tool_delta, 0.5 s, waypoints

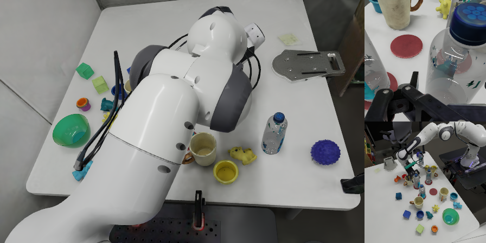R -119 733 617, -82 54 -19, -22 0 97, 88. Camera 856, -14 83 54, 99 17 0

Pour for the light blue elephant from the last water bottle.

R499487417500483512499
